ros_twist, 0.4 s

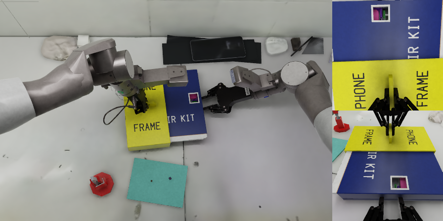R 475 -127 25, -10 86 -50, 99 11 0, 26. L 456 54 66, 3 -22 -98, -99 -12 0, 7. Camera 149 -1 863, 34 -1 -94, 0 -100 1

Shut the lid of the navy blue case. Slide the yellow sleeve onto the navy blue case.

right_twist: {linear: {x: -0.001, y: 0.000, z: -0.001}, angular: {x: 0.00, y: 0.00, z: 0.00}}
right_gripper: {position: 0.026}
left_twist: {linear: {x: 0.009, y: -0.077, z: 0.001}, angular: {x: 0.00, y: 0.00, z: 0.00}}
left_gripper: {position: 0.000}
